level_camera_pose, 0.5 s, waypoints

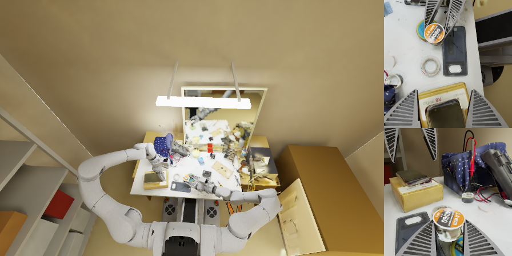R -45 1260 550, -81 34 49, 51 -1 86, 46. L -210 1162 549, 23 97 -3, -15 0 -99, 87. Camera 1313, -1 76 65, 100 1 0
R489815387419534549551499586046 L447790387523597497485500401087

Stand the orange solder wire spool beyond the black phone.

R519817414438534570575500566039 L447790387523597497485500401088
